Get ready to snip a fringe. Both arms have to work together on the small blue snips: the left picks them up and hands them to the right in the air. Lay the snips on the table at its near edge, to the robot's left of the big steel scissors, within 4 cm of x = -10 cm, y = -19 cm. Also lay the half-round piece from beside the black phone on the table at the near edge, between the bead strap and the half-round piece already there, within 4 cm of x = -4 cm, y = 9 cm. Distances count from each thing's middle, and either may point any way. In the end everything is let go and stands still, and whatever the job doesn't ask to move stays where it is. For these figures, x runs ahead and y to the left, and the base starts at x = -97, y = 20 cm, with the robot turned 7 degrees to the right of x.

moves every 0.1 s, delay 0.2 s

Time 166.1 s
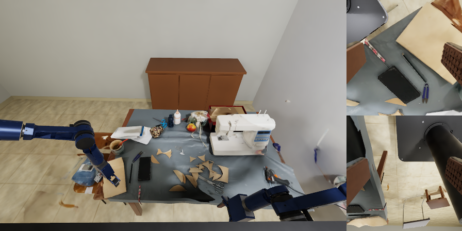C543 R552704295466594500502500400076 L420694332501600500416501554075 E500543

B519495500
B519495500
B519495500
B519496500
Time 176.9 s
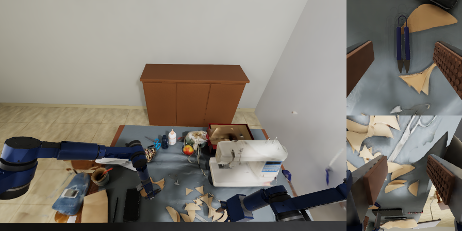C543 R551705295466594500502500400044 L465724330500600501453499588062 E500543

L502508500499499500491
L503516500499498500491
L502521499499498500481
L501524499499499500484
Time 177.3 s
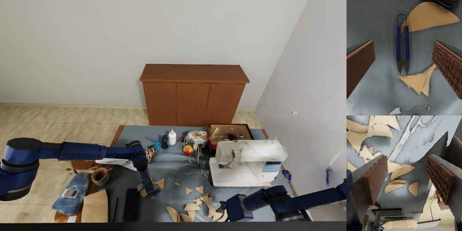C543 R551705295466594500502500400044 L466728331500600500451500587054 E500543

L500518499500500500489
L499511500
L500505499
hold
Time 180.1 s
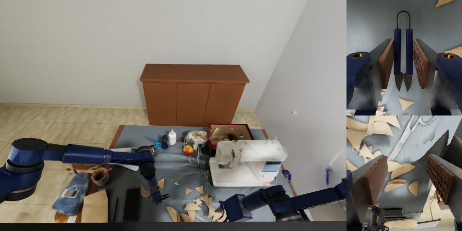C543 R548705295466594500502500400044 L484721317507600501471501596020 E500543

R451504506500500499500 L540494469501514495490
R453504507500500498500 L539494470501514496490
R463503505 L529496477501510497490
R474501503 L520497484500506498490
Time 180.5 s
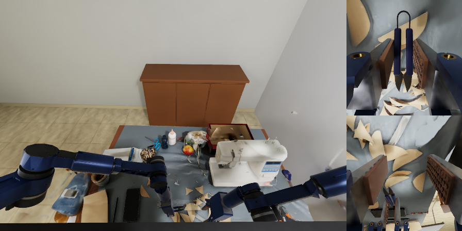C543 R531708299471596500501500400044 L501718304514599500493501600020 E500543

R488500501 L509498492500503499490
R497500500 L502499498
hold
hold
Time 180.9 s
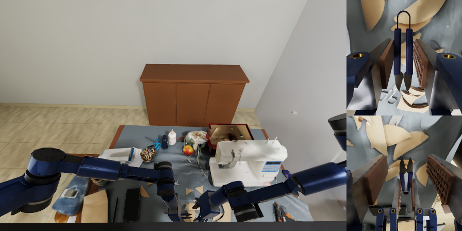C543 R525708300470596500501500400044 L507718299516599500499500600020 E500543

hold
R494501500
R489504500
R482508500
R477511500
R481512499
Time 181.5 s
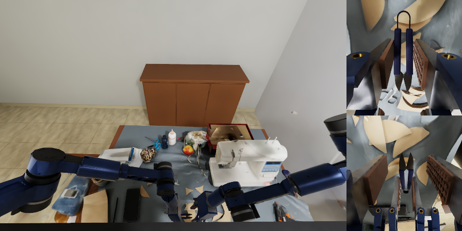C543 R520711300471596500501500400044 L507718299516599500499500600020 E500543

R486512498
R491510498
R496508499
R499504500500500500491
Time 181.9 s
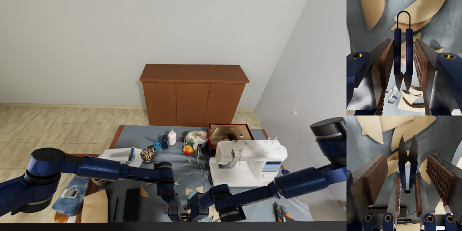C543 R514716300471596500501500400044 L507718299516599500499500600020 E500543

R499500500500500500491
R500500500500500500481
R500500500500500500481
R500499500500500500482
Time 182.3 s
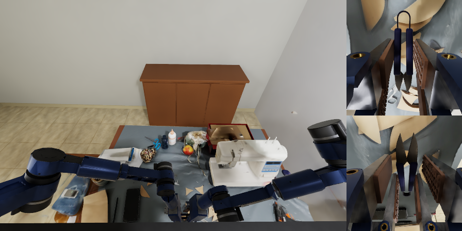C543 R514717299471596500501500400029 L507718299516599500499500600020 E500543

R500500500500500500485
R500500500500500500491
R500499499500500500491
R500499500500500500491
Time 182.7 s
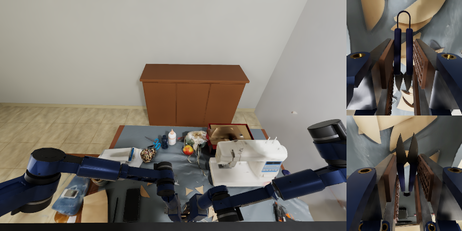C543 R514717299471596500501500400023 L507718299516599500499500600020 E500543

hold
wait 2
L500500500500500500524
L500500500500500500524
L500499500500500500518
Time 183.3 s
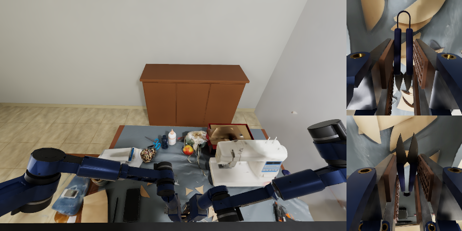C543 R514717300471596500501500400023 L507718299516599500499500600024 E500543

hold
hold
hold
hold
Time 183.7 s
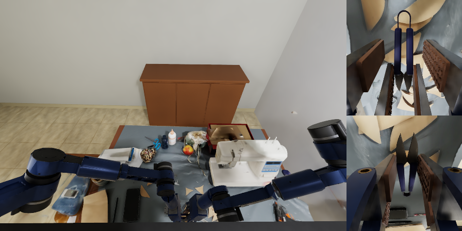C543 R514717300471596500501500400023 L507718299516599500499500600041 E500543

L497493500
L494486500
R506502494500498500490 L483477506500504501500
R511503489500496501490 L475471510501507501500
R518505483499495502490 L461480526502516502522
R524506480499494502490 L449490538502525504522
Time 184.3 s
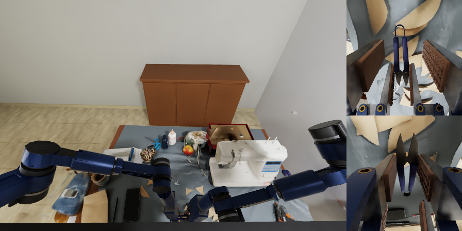C543 R516718297470595499504500400023 L500709301515599499504500600041 E500543

R526507479500493502490 L444495542502526505514
R526507479500493502490 L444496543503527505500
R526508478499494502490 L443496545503526505500
R525509479499494502490 L444496543502527505500
